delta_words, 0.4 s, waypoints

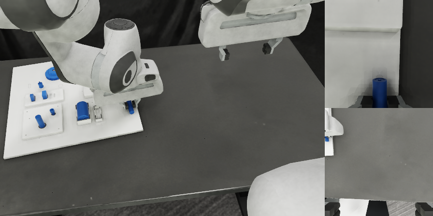R 168 379 490, 2 100 2, 98 -2 19, 78. L -101 677 615, 0 100 0, 96 0 28, 14. Camera 700, 0 75 66, 100 0 0

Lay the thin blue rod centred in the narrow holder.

L left 11 up 37 near 3 tipaway 0 close 5
